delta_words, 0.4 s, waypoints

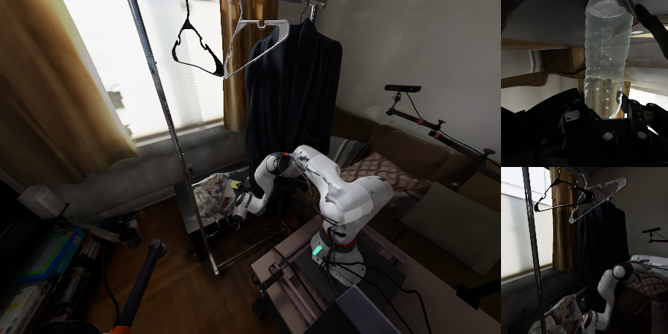R -9 931 956, 18 9 98, -98 -1 18, 60. Camera 1069, 0 62 78, 100 0 0

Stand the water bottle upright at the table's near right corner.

R left 4 down 4 away 2 tipnear 1 ccw 1 tipright 1 close 40
